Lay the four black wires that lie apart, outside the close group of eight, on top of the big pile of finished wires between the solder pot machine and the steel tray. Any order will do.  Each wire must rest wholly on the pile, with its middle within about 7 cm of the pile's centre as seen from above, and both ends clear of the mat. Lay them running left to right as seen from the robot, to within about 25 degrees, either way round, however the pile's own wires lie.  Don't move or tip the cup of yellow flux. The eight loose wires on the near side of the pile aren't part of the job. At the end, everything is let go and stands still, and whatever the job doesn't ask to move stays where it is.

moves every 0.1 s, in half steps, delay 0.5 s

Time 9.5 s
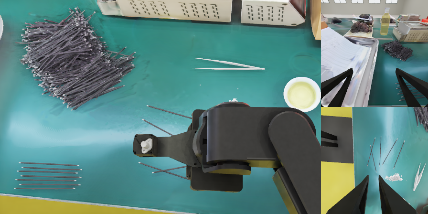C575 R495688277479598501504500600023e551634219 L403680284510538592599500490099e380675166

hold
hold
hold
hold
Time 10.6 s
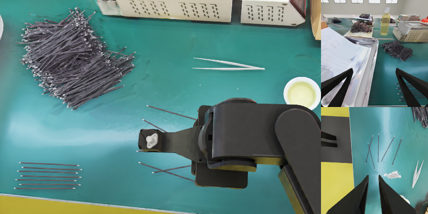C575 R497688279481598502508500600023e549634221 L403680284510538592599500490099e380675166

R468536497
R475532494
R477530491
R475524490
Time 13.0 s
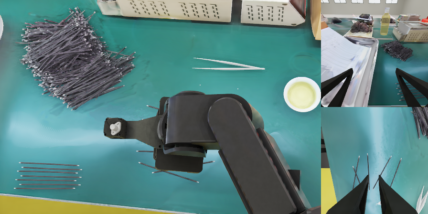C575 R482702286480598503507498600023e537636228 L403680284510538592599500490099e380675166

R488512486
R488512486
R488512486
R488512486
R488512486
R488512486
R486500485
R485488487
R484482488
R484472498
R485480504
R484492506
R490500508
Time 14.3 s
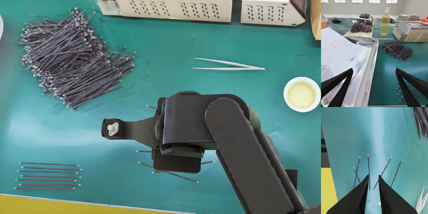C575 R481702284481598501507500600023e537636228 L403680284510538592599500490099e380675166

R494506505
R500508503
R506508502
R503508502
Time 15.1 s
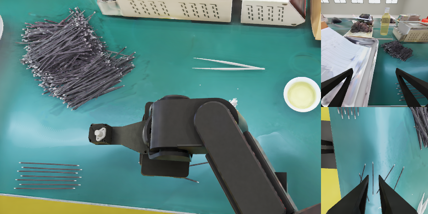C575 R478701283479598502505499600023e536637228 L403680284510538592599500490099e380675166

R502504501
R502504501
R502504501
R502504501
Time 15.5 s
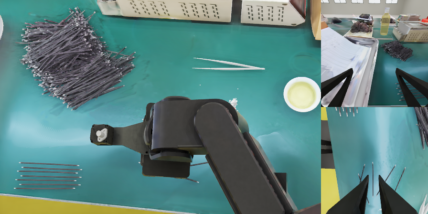C575 R478702284479598502505499600023e535637228 L403680284510538592599500490099e380675166

R502504501
R502504501
R502504501
R502504501
R502504501
R502504501
R502504501
R502504501
R502502501498502499495
R502500501498502499495
R502500501500502500493
R503502502500502500493
R502502501500502500493
R503502502500502500494
R504500501500500500495
R504500501498500499495
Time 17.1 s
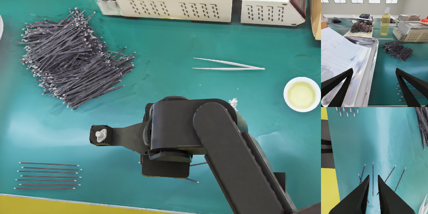C575 R478702284479598502505499600018e535637228 L403680284510538592599500490099e380675166

R504500501498502499495
hold
R502478501
R500454503
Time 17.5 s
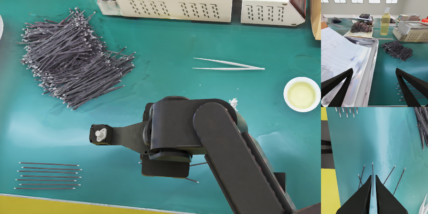C575 R478702284479598502505499600005e535637228 L403680284510538592599500490099e380675166

R486426524503500502506
R472406544508498503500
R481424545510500502500
R479454527507498505500
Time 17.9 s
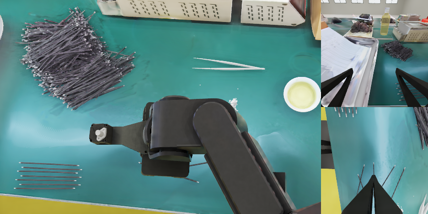C575 R478702283480598500506501600000e535637229 L403680284510538592599500490099e380675166

R489484505
R493490503
R495490504
R495490504
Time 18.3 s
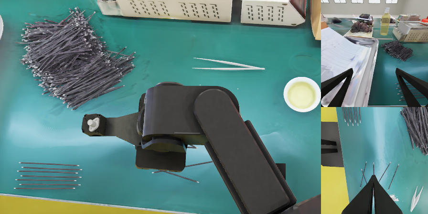C575 R476690287481598501507501600000e535634230 L403680284510538592599500490099e380675166

R493492503
R493494503
R496494502
R498494503
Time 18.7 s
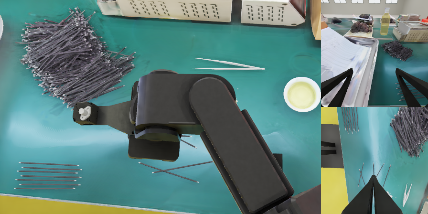C575 R475689287480598501507501600000e534633232 L403680284510538592599500490099e380675166

R500496503
R502496504
R500498503
R500498503
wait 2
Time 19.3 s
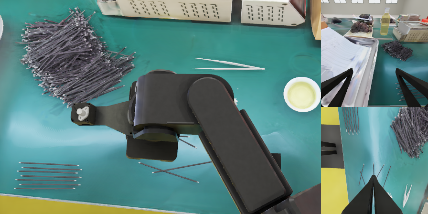C575 R475689287480598501506501600000e534633232 L403680284510538592599500490099e380675166

hold
R482496519507500500500
R465492536513498499500
R440486553522496501500
R432488562530496499500
R434492559534494500500
R439498555536492498500
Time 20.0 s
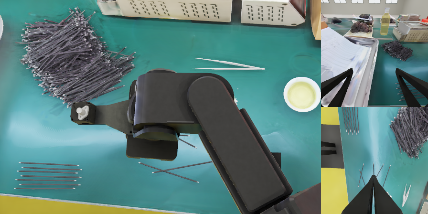C575 R474689289480598503506498600000e532632233 L403680284510538592599500490099e380675166

R439502552536494498500
R436502556538494498500
R436508550531492497500
R441514549527494497500
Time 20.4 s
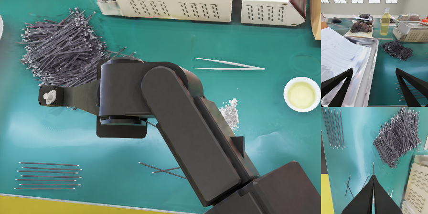C575 R461686302479595524503476597000e524630238 L403680284510538592599500490099e380675166

R458520546518498495500
R470526533508500496500
R487528525503502495500
R496528519
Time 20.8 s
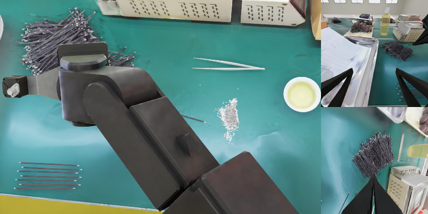C575 R447685314476585547498451587000e515629241 L403680284510538592599500490099e380675166

R502526514
R506522509
R507518505
R508516503
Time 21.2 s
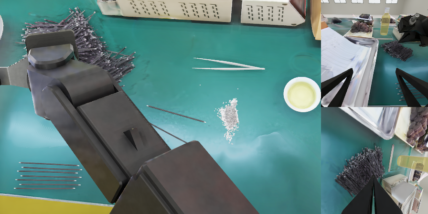C575 R438687321475579555496442581000e504626244 L403680284510538592599500490099e380675166

R506510502
R504506501
R503504500
R503504500
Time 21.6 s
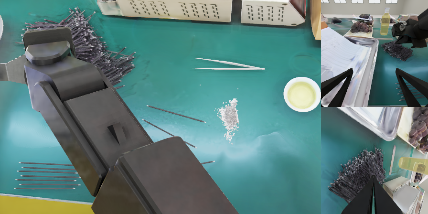C575 R437691323476580555497443582000e499625245 L403680284510538592599500490099e380675166

hold
hold
hold
hold
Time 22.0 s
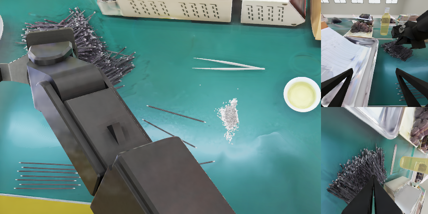C575 R438691323476580555497443582000e498624245 L403680284510538592599500490099e380675166

hold
R503496495500500500524
R506490492500500500524
R524480480493504503515
R552476468485510504500
R594486463473518508500
R610494455461522510500
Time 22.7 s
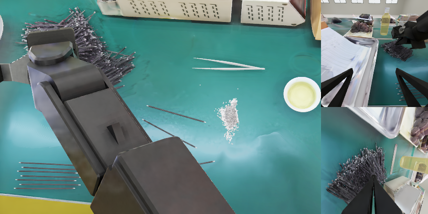C575 R438692323478580556496442582009e499625245 L403680284510538592599500490099e380675166

R606500457461524510500
R598502461461526510500
R600514458460526508500
R606522460458526507500
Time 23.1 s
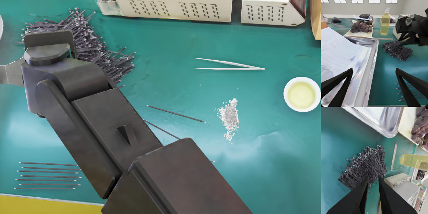C575 R444687317480586547501452588023e507626243 L403680284510538592599500490099e380675166

R611534463465524505500
R611542468473522503500
R589544467484512501500
R573542476493506500500
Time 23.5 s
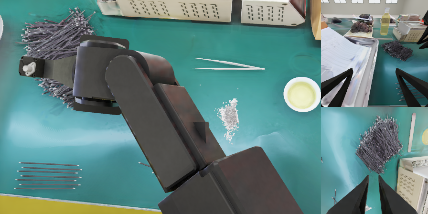C575 R461686308481595523517480596023e519629240 L403680284510538592599500490099e380675166

R550536481
R541534487
R532534489
R530536489
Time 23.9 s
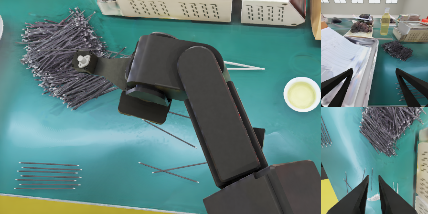C575 R477691302480598508528498596023e526632236 L403680284510538592599500490099e380675166

R527530492
R523526492
R517522493
R515520493
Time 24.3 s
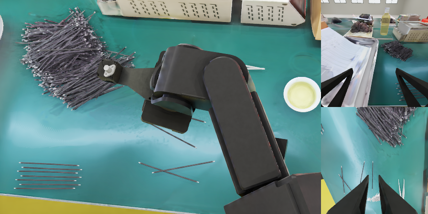C575 R481696300479597508528499596023e529633234 L403680284510538592599500490099e380675166

R515516493
R515514493
R512514494
R512514494
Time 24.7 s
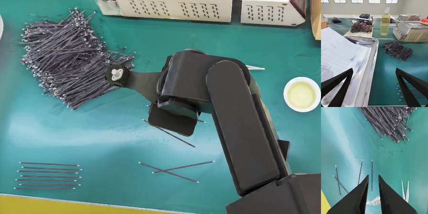C575 R483699300480598507529499596023e529633234 L403680284510538592599500490099e380675166

R510512492
R507508493
R507508493
R506508495
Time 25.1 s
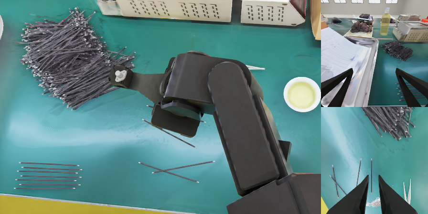C575 R484701300480598507529499596023e529633234 L403680284510538592599500490099e380675166

R507508493
R507508493
R505504496
R502504497
R502504497
R505504496
R505504496
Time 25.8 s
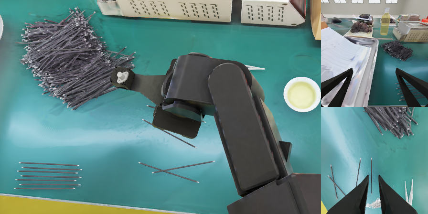C575 R484702300480598507529499596023e529633234 L403680284510538592599500490099e380675166

R502504497
R502504497
R502504497
R502504497
R502504497
R502504497
R502502497500502500495
R502500497500502500495
R502502497500500500493
R503502500500502500493
R504502501500502500493
R505500503500504500495
R504500501500504500495
R504500501500502500495
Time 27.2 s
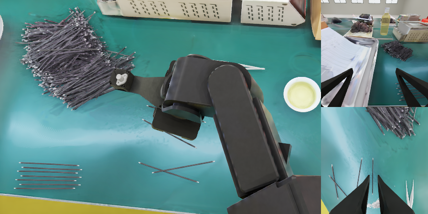C575 R484702299480598507528499596017e529634234 L403680284510538592599500490099e380675166

R504500501500502500495
R504500501
R502476501
R499452502
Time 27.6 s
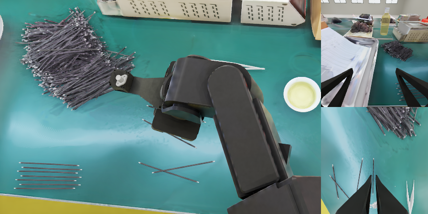C575 R484702299480598507529499596005e529634234 L403680284510538592599500490099e380675166

R480424518503500502506
R458398539508498503500
R460420540511498505500
R463442535513496506500
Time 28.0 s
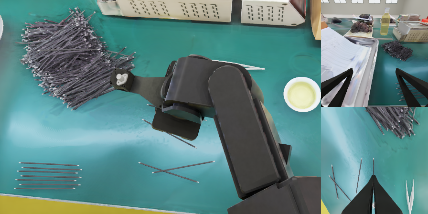C575 R485701297482598504530502595000e530634233 L403680284510538592599500490099e380675166

R472466519508496503500
R474472516506496502500
R474472516505496503500
R474472516505496503500
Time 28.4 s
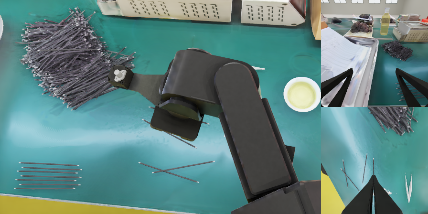C575 R484693299483598504531502595000e531634233 L403680284510538592599500490099e380675166

R480476515
R492482511
R498492506
R497496500
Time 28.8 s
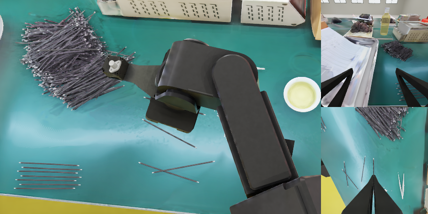C575 R483692299482598504531501595000e530633234 L403680284510538592599500490099e380675166

R499496502
R497496500
R499498502
hold
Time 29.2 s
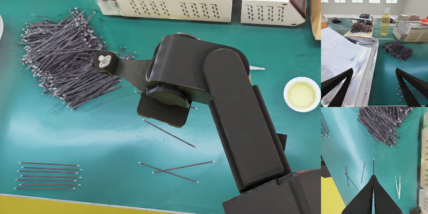C575 R481689301481598506530500595000e529632235 L403680284510538592599500490099e380675166

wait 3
R478496511506498499500
R454492524511494498500
R420488537526482494500
R403488544539474493500
R402496539542470493500
R408498538543468491500
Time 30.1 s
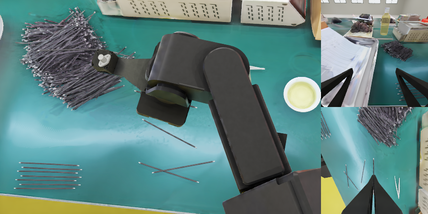C575 R479688302480598507530499595000e527631236 L403680284510538592599500490099e380675166

R417502535536474491500
R425506530530478492500
R441516525519486494500
R463528518510492492500
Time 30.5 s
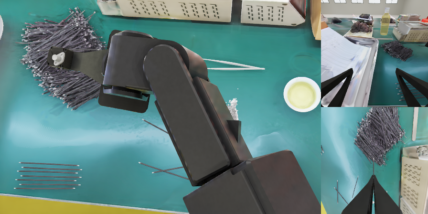C575 R462686311480593529515473595000e519628240 L403680284510538592599500490099e380675166

R484532516505498493500
R495532511499502494500
R504528508499502494500
R508524506499502494500
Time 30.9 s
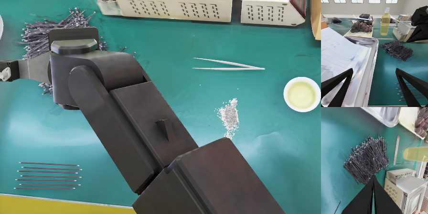C575 R444685318475585547499451587000e509626244 L403680284510538592599500490099e380675166

R511520505
R512516504
R509510501
R507506500
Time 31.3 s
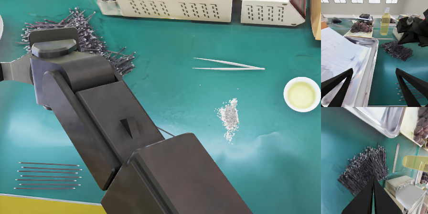C575 R439690320475584548497450586000e501624245 L403680284510538592599500490099e380675166

R507506500
R506506502
R506506502
R504504501
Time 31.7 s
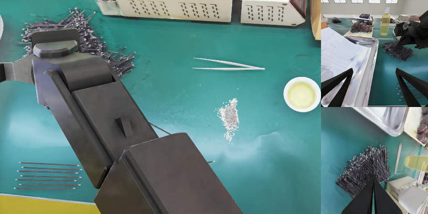C575 R439692321476584548497450587000e499624245 L403680284510538592599500490099e380675166

hold
hold
R502496497501500498524
R505488493500500500524
R522480476495506504515
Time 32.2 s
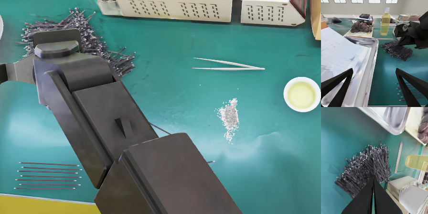C575 R440692321477585548497450587000e499624245 L403680284510538592599500490099e380675166

R545476463487514505500
R583490451476524510500
R597502439468534511500
R593508438466536513500
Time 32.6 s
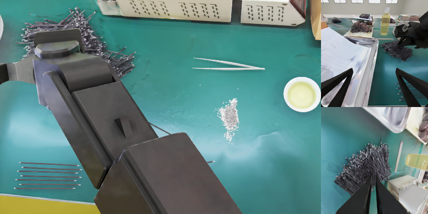C575 R439691321478585549495449586021e501624245 L403680284510538592599500490099e380675166

R580508442466534513500
R582512445468536511500
R590518446468538511500
R594530444471532509500
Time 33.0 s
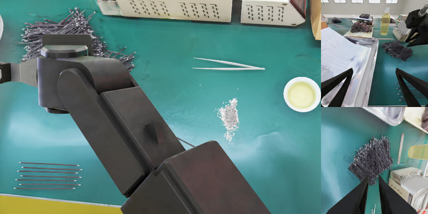C575 R451686312484591538512464592023e511630241 L403680284510538592599500490099e380675166

R590536448478526507500
R573536456488514504500
R559534465496504502500e558502470
R543532474e548492480
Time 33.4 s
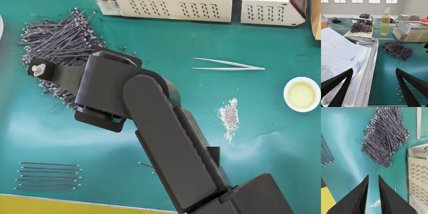C575 R465687301483597518537489592023e522639232 L403680284510538592599500490099e380675166

R544534479
R525528488
R520532489
R519534487
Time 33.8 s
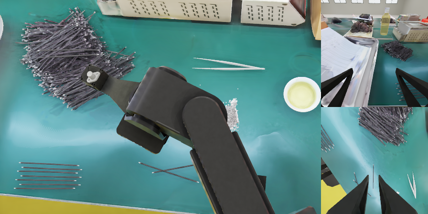C575 R476693293480597511548500588023e530644225 L403680284510538592599500490099e380675166

R519534487495502497500
R516528487e513494499
R514524488e513492499
R520518489
